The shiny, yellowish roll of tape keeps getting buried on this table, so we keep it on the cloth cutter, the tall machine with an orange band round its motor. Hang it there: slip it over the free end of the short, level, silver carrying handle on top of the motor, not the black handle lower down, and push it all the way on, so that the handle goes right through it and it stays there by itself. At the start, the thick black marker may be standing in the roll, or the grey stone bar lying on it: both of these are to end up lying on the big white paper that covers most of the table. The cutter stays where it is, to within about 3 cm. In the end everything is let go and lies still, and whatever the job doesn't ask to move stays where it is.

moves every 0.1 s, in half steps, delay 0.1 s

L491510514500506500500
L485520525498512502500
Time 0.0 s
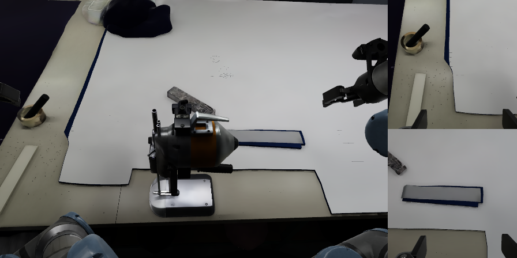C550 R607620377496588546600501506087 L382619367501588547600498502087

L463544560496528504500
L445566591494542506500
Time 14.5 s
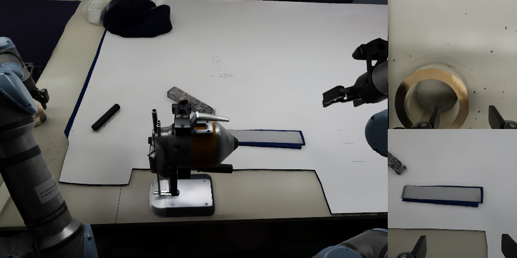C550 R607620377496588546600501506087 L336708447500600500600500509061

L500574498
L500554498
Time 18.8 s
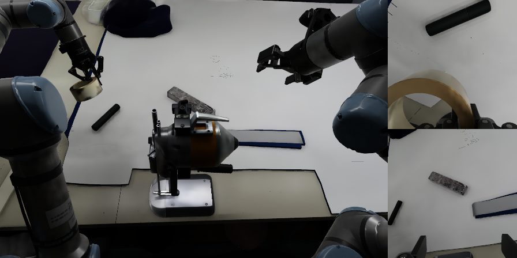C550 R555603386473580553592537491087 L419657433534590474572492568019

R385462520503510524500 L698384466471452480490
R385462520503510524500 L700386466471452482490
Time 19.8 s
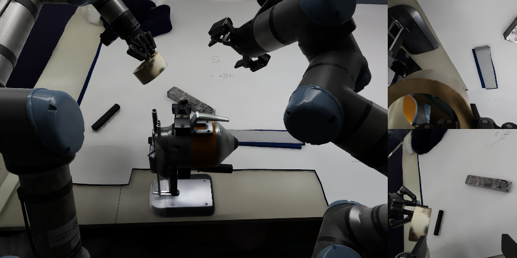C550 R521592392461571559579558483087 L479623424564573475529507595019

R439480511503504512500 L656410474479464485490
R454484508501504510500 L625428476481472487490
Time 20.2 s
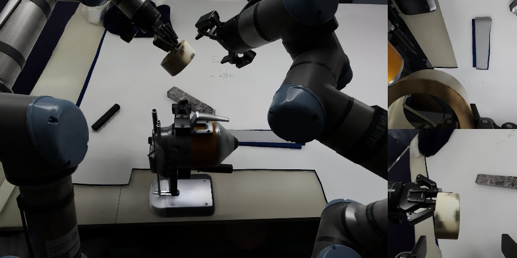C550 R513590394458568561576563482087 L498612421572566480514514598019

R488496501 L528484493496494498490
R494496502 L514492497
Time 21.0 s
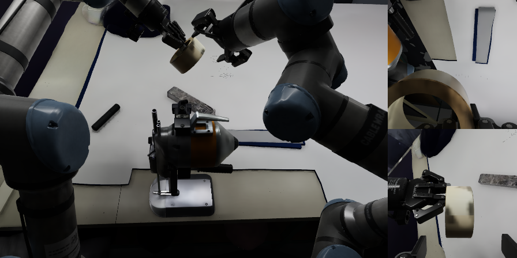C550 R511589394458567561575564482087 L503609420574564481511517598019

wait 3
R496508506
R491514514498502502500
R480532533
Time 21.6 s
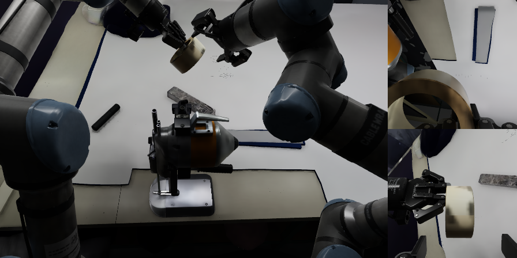C550 R511589394458567561575564482087 L503609420574564481511516598019

R471550549498504504500
R465562560
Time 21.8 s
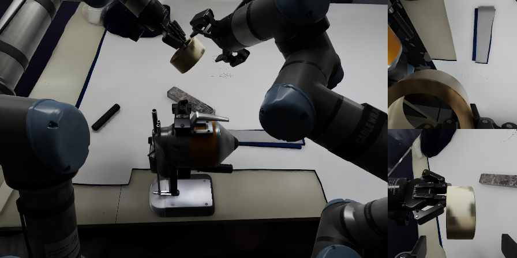C550 R510590396458567561574564481087 L503609420574564481511516598019

R461568564
R463564560
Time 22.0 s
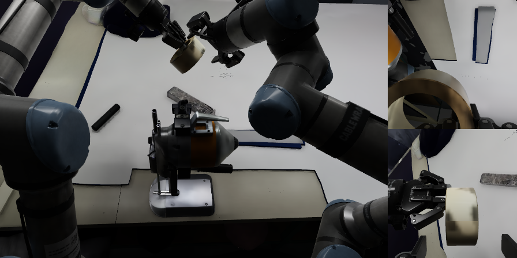C550 R508594399458567561574565480087 L503609420574564481511517598019

R467560554
R474546541
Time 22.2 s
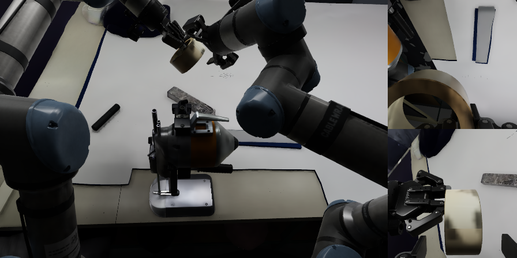C550 R505597403457567561573565480087 L503609420574564481511517598019

R482534529
R489522517498500500460
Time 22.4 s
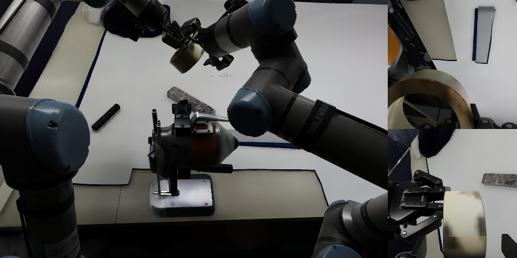C550 R504600406457567561573565480087 L503609420574564481511517598019

R495514510498500500460
R498510506498500500460
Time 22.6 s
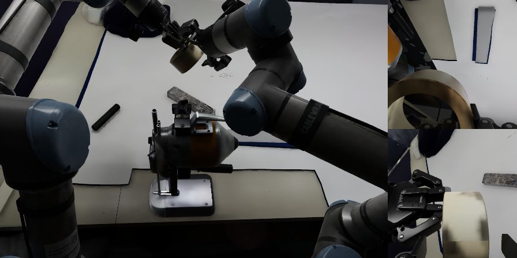C550 R503602407457567561573565480087 L503609420574564481511517598019

R500506504
R500502502500500500460
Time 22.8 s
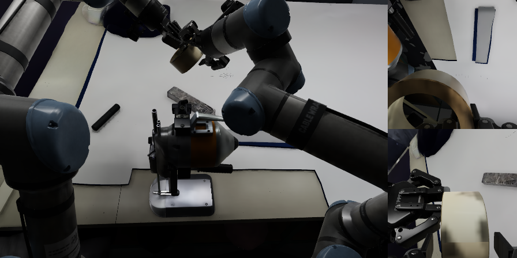C550 R503602407458567561573565480066 L503609420574564481511517598019

R500502502500500500460
R500500502500500500460
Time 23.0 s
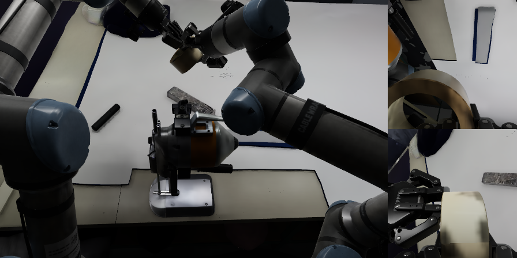C550 R502603407457567561573565480049 L503609420574564481511517598019

R502500500500500500460
R502500500500502500460
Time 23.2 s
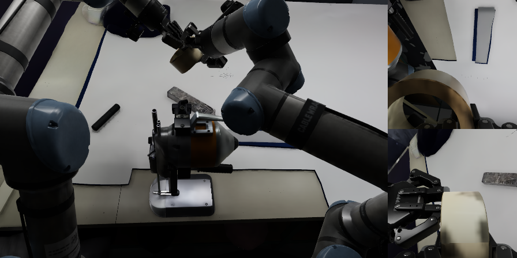C550 R502603408457567561573565480049 L503609420574564481511517598019

hold
hold
hold
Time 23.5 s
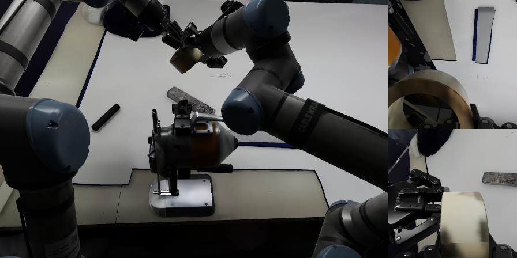C550 R502603408457567561573565479049 L503609420574564481511517598018

hold
hold
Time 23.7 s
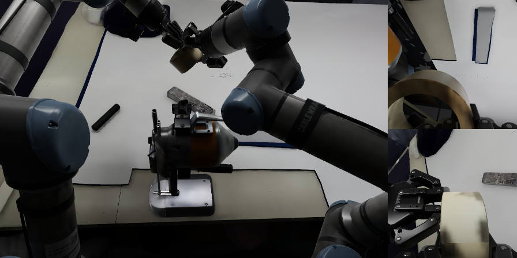C550 R502603408458567561573565479049 L503609420574564481511517598018

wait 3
L500500498500500500530
L500500498500500500530
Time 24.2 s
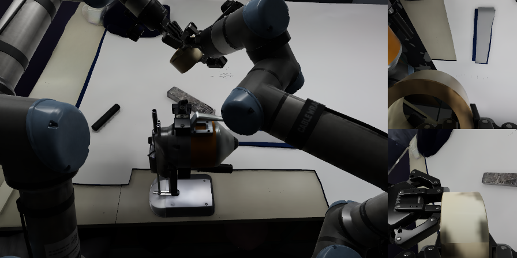C550 R503603408458567561573565479049 L503609420574564481511517598018

L500500498500500500530
L500500500500500500530
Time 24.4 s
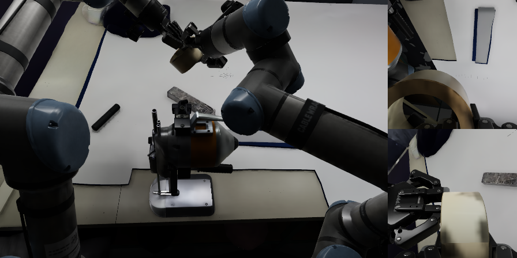C550 R503603408458567561573565479049 L503609420574564481511517598023

L500498500500500500520
L500498500500500500505
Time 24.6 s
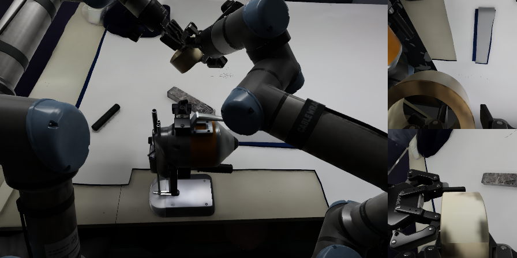C550 R503603408458567561573565479049 L503609420574564481511517598045

hold
hold
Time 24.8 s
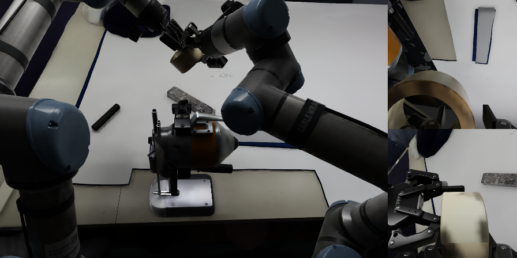C550 R503603408458567561573565479049 L503609420574564481511517598048

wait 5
R504502500 L488492503
R508502498 L478482505
R525506489500498496490 L456464508
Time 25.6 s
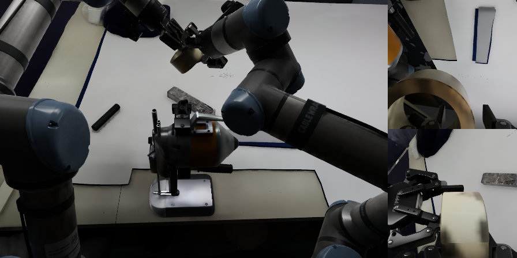C550 R503603407458567561573565479049 L503608420574564481511517598048

R541508482500496492490 L435450511
R568510459501492478490 L434450501500500500519
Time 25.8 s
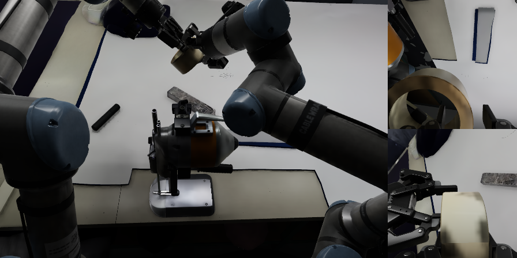C550 R504603407458567561573565479049 L501607421574564481511517598048

R591512439502486464490 L436454491500500500519
R617512410503480444490 L447466481500500500536
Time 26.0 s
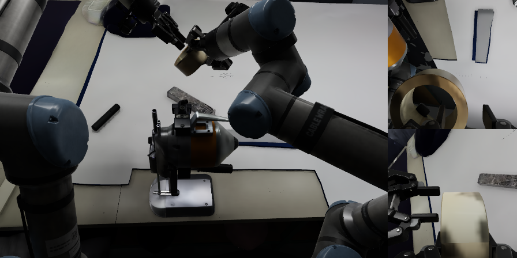C550 R507604405460568561576562480049 L497603421574564481511517598048

R636510387504474428490 L457476474500500500536
R649510370504470418490 L469480472502500500525
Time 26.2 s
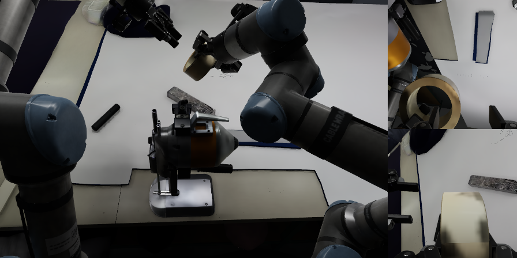C550 R514604400465572560582554483049 L493601420574564481511517598065

R655508360503468410490 L477488475500500500520
R646506351502468416490 L485494483500500500506
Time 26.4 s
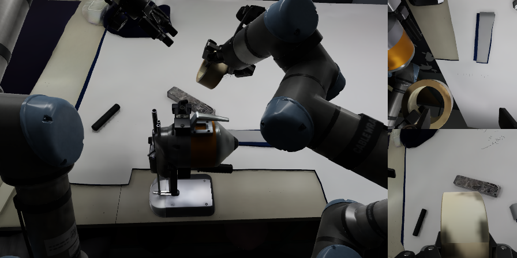C550 R522605392474577558591540489049 L491600419574564481511517598083

R634504347504472422490 L491498487
R602500345503478440490 L494500494
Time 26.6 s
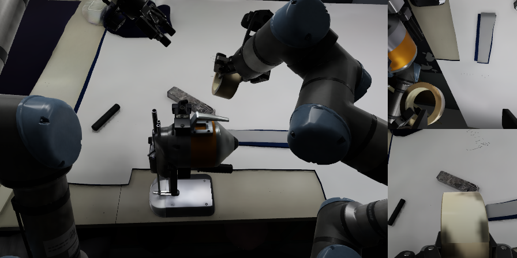C550 R531606383484581557597522495049 L490599417574564481511517598087

R574498344504484456490 L496500496
R541498360503490474490
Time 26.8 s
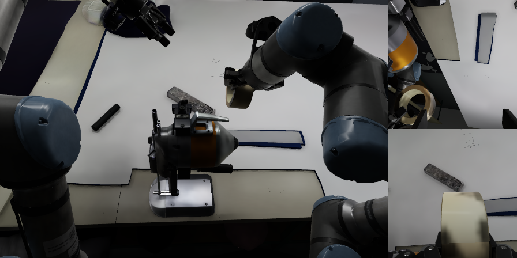C550 R538606374493582557600508500049 L490599417574564481511517598087

R517498375503494486490
R501498408502496492490
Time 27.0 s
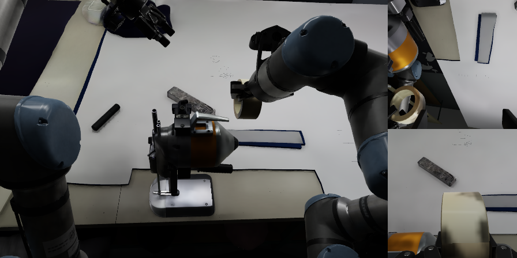C550 R541606365497582557600502503049 L490599417574564481511517598087

R493498434
R492498460
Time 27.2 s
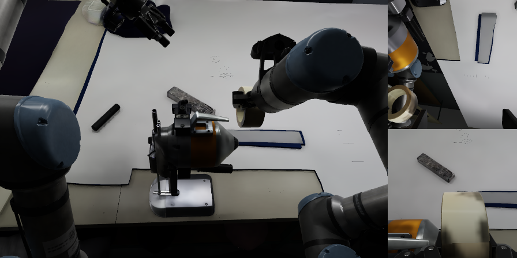C550 R541606358498582557600500504049 L490599417574564481511517598087

R493498478
R497498490
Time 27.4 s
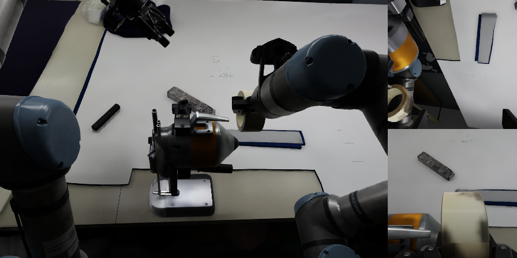C550 R541606355498582558600499504049 L490599417574564481511517598087

R498498496
hold
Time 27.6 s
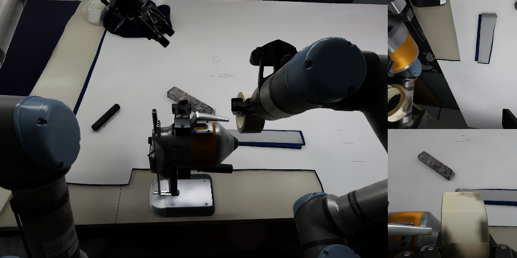C550 R540606354498582558600499504049 L490599417574564481511517598087

hold
hold
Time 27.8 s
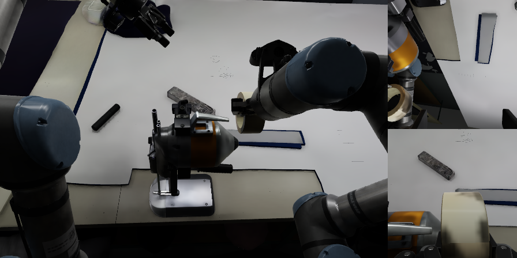C550 R540606354498582558600499504049 L490599417574564481511517598087

R494500500
R490502501
R474504501498502502490
R458506502
R438506501
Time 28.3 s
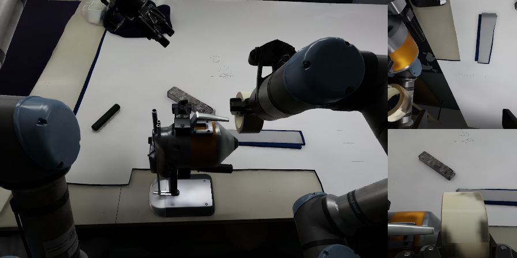C550 R539606354498582558600499504049 L490599417574564481511517598087

R424506500
R412506499
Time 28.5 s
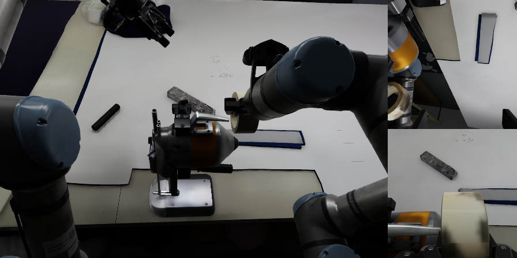C550 R536606354498582557600500504049 L490599417574564481511517598087

R406504499
R406504499
